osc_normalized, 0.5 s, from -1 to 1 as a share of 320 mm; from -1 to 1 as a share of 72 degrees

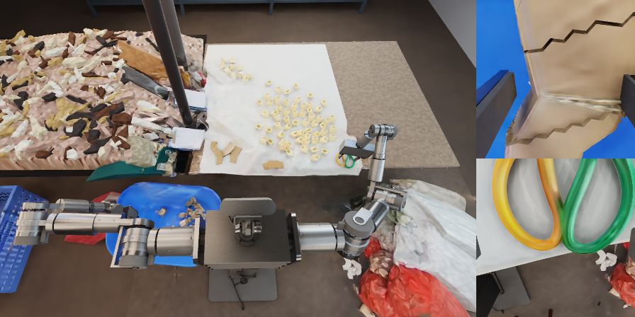R 482 -608 316, 5 -1 -100, -24 -97 0, 80. L 152 593 107, -19 -25 -95, -98 -6 21, 52. Camera -151 29 1518, 47 -1 -88, -2 -100 0

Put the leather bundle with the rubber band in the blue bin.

[0.000, -0.018, -0.043, 0.001, 0.000, -0.038, -0.07, -0.003, 0.005, -0.071, 0.004, 0.001, 0.003, 0.72]
